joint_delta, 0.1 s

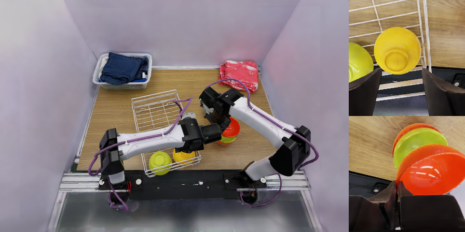R joints 37 88 77 -76 9 6, 206 -177 144, 12 -9 -99, 51 -85 14, 5. L joints -75 103 95 -76 -23 -79, 128 -19 153, 40 2 -91, 9 -100 2, 64. Camera -112 45 855, 49 -1 -87, -1 -100 0

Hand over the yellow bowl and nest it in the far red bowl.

R501506514481513510495 L498500501482496498501
